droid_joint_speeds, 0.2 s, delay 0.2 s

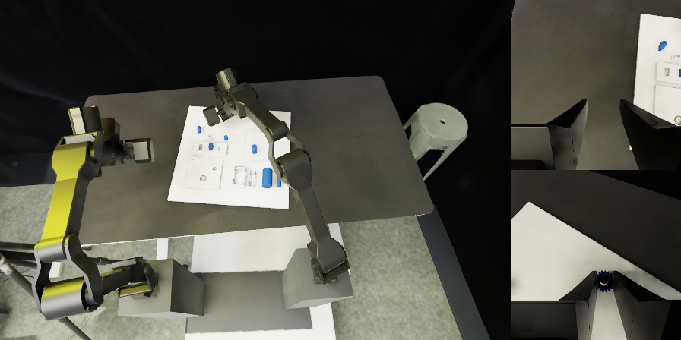R joints 24 142 122 -35 0 0, 565 2 43, 53 24 -81, 41 -91 0, 12. L joints 6 73 65 -47 3 5, 330 277 182, 57 0 -82, 1 -100 0, 32. Camera -115 -49 865, 47 -3 -88, -8 -100 0

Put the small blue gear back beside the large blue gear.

[-0.06, -0.25, -0.40, 0.14, 0.00, 0.00, 1.00, 0.00, 0.00, 0.00, 0.00, 0.00, 0.00, 0.63]
